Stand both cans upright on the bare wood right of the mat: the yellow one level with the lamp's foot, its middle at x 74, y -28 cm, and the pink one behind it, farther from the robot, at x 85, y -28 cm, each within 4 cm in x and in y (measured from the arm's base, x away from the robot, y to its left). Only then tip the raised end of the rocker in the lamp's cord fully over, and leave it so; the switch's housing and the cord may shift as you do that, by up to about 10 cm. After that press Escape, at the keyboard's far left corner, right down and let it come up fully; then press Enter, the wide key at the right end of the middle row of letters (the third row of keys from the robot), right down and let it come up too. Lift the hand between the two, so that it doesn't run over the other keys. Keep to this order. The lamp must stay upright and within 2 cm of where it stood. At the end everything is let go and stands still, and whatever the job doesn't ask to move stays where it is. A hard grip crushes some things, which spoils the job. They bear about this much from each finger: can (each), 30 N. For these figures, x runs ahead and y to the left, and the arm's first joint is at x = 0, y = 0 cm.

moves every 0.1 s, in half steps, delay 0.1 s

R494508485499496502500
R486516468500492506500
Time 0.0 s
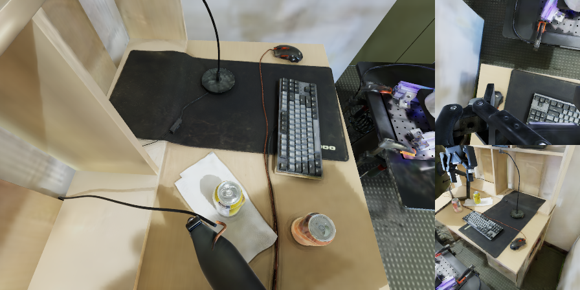C562 R611529384526594523508521403088e711470348

R471536435499482511500
R460552405496474517500
R453566378493468522500
R451574362492466527500
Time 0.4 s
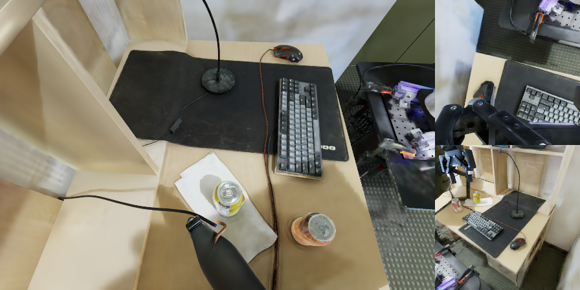C562 R605535373519595524518521404088e711471349

R451578354488466528500
R452580351486466528500
R452580351486468528500
R451580354484470527500
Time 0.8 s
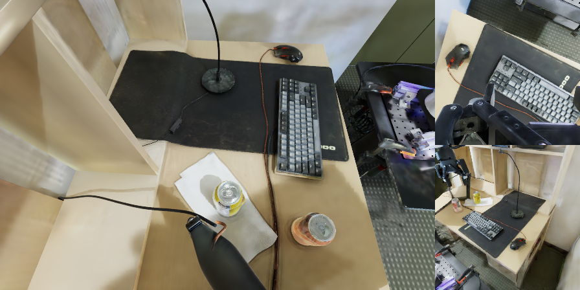C562 R595547350502598521534519408088e713471351

R449580352482474525500
R447580353481476523500
R442582352481480521500
R440582350480482517500
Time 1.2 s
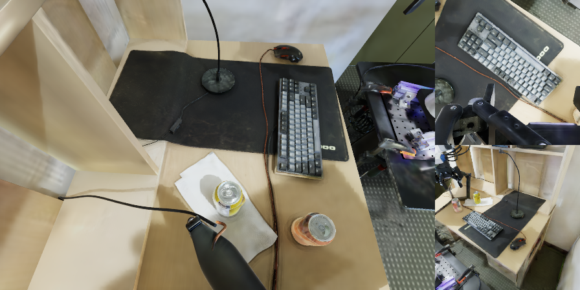C562 R587558328487598512546516413088e709470352

R437584349477484516500
R435584349477486514500
R435584347477488514500
R435584347477490514500
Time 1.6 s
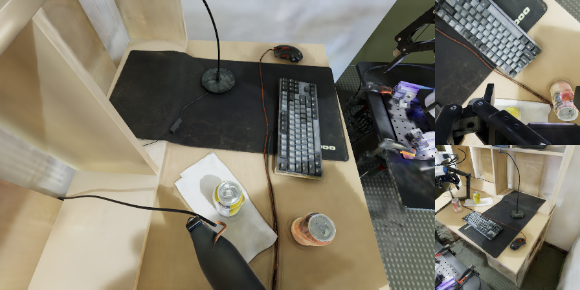C562 R578570306478597500553512416088e697467349

R434584345476492512500
R432582342476494510500
R428584343475496508500
R424588346475498508500
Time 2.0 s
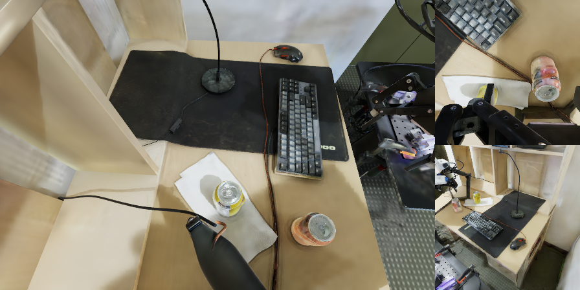C562 R571583284471595488556507418088e678467343

R426592370479500507500
R432592393483500506500
R444578425488500503500
R455562452492500502500
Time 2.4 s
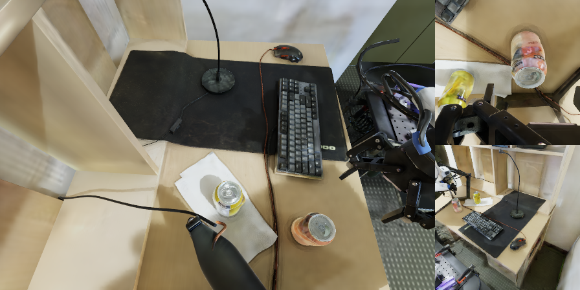C562 R563596267469593479557501418088e660471337

R466534471
R475512484
R483498490
R488492493
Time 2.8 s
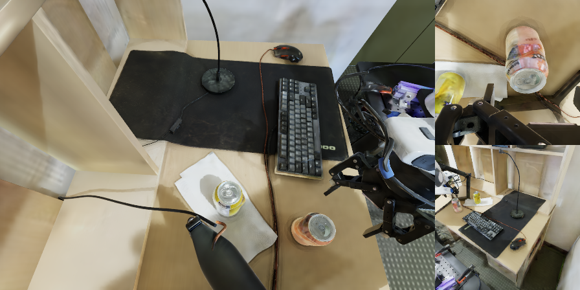C562 R560602264469593478557499418088e652475335

R490492494
R493494496
R496498499
hold
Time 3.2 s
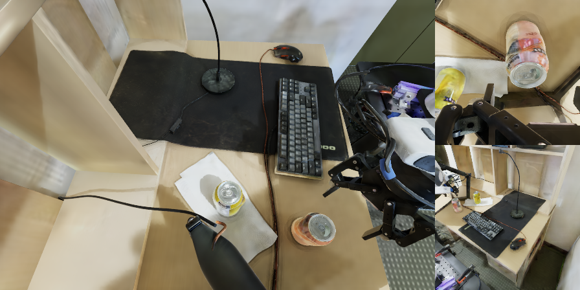C562 R559601264468592478557500418088e652475334

hold
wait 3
R499518494
R494534491
R488556484
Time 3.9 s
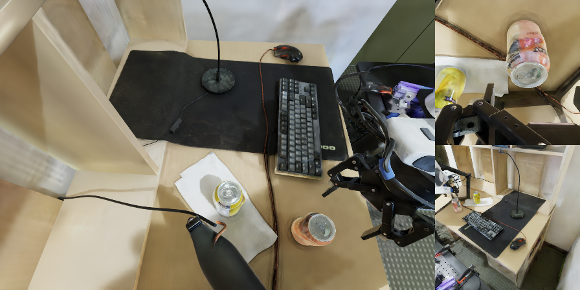C562 R559602264468592478557500418088e650476333

R481572480
R474578478
R469580477
R470566479
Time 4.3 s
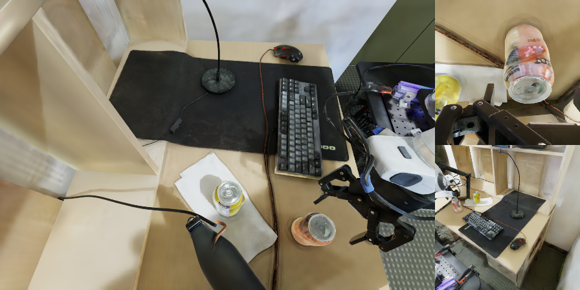C562 R557613262468592478557500418088e644480329

R472554480
R478530487
R485514491
R490502494
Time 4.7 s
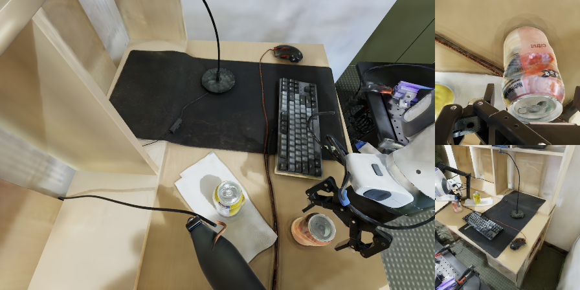C562 R554620259468592478557500418088e638485326

R493496498
R496494499500500500475
R496496501500500500475
R498496500500500500479
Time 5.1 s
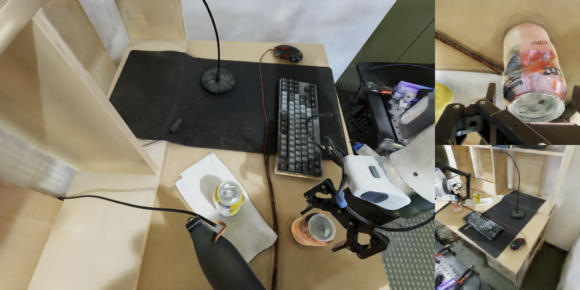C562 R553619259468592477557500418075e638486325

R499498502502500500489
R500496502
R501496504
R501480504
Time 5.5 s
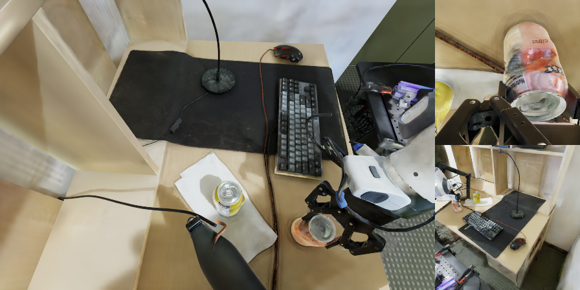C562 R553619259468592477557500418064e638485326

R501464504
R503448503
R506434507
R511432510
R511434512
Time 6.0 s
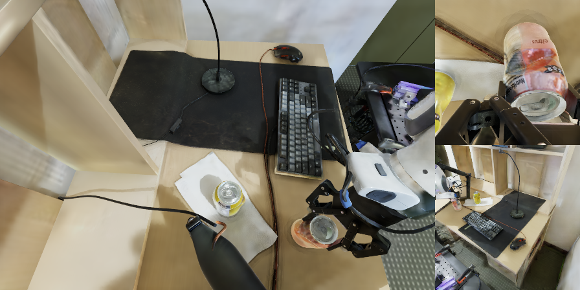C562 R552613258467591477557500418064e640483327

R516454513
R517472512
R520488514
R520494514
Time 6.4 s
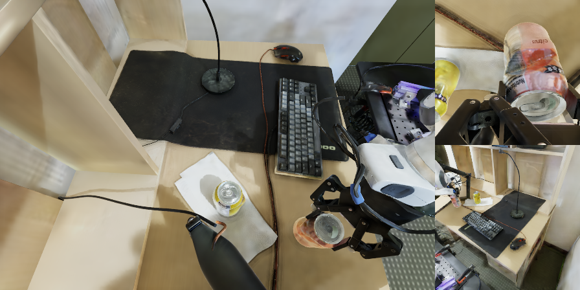C562 R551607258466591477556501417064e642481329

R520496514
R519494512
R517494510
R513492509
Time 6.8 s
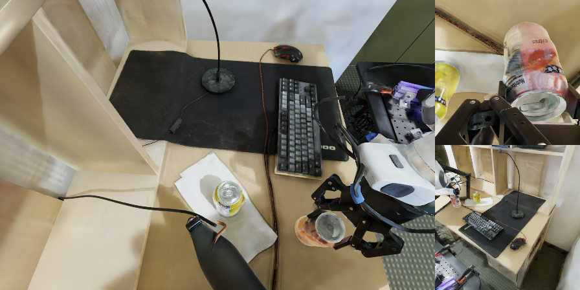C562 R552608258468592478557500418064e643480330

R508494506
R503496503
hold
hold
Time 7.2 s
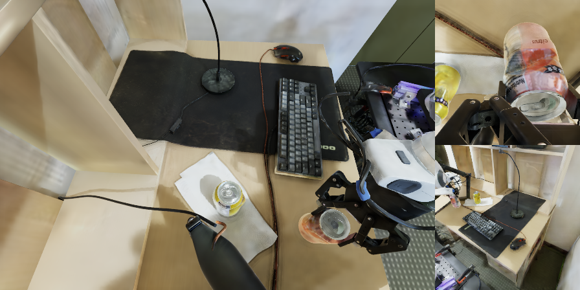C562 R554606259468592478557500418064e644479331

R498502499
R498502499
R498502499
R497502497
R497502497
R497502497
R497502497
R497502497
R497502497
R497502497
R497502497
R497502497
R497502497
R489496515498504500500
R484490533498506500500
R470478571500514500500
R462468604500518500500
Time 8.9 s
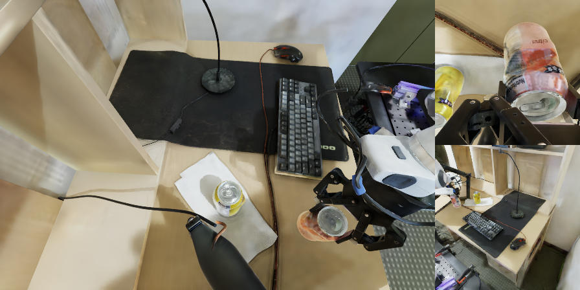C562 R551606263468592479554500416064e645479332

R464462643500524502500
R472462668502528501500
R488472684502530500500
R500480690502532500500
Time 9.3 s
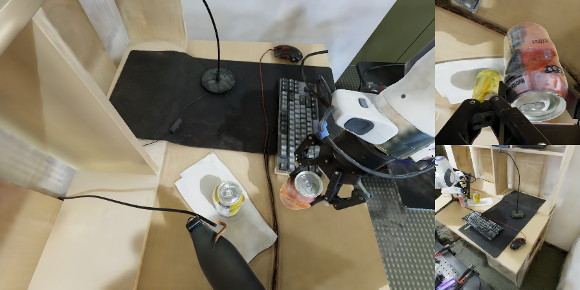C562 R543603285465592483542499409064e646477338

R504486691502532500500
R506488688502534501500
R503490685501534504500
R502490683501534504500
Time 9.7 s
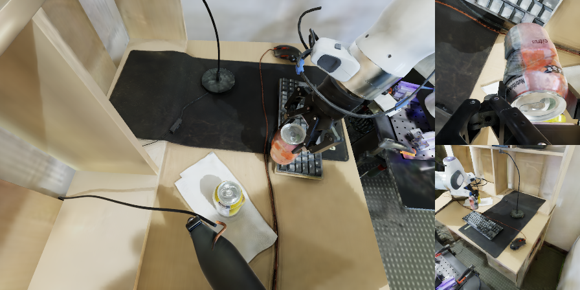C562 R540603314464593491525500403064e649474345

R500490681499534504500
R498490680500534506500
R494488681500534506500
R493490679501534506500
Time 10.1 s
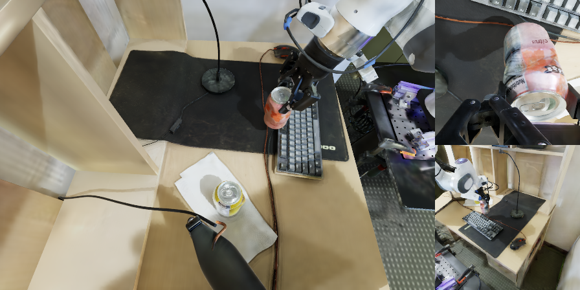C562 R539603342463593497506500400064e651473350

R491490679501534506500
R488490676501534506500
R482492676501534506500
R476496677501534504500
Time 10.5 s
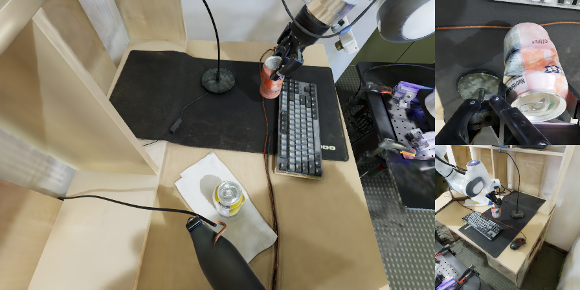C562 R538602370463593505487500401064e650474356

R470502679501532504500
R467506679500530502500
R449510674500528500500
R431510668500524500500
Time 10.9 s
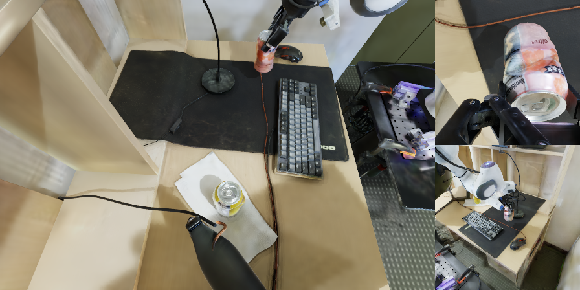C562 R535602397463592512470500405064e646477362

R395510650500518500500
R367512634500512500500
R341516614500508500500
R323518602
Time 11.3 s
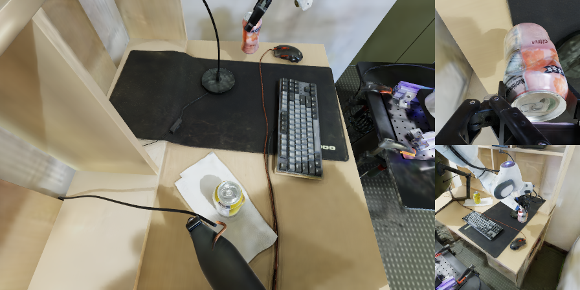C562 R521601418464592514462499407064e636486369

R316520598
R314520598
R327526593502502500500
R342532587
